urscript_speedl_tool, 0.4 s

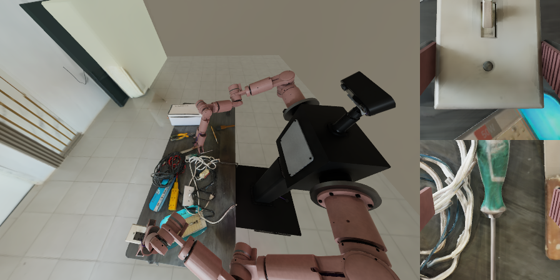R -97 785 500, -24 96 -10, -35 1 94, 80. L -316 773 7, -50 86 8, 16 0 99, 69. Camera 865, 0 80 60, 100 0 0

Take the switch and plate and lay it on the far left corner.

speedl(in_tool([0.000, 0.000, 0.000, 0.00, 0.00, 0.00]), a=5) # right
rq_move(0) # right
speedl(in_tool([-0.064, -0.030, 0.131, 0.05, -0.02, -0.09]), a=5) # left
rq_move(78) # left
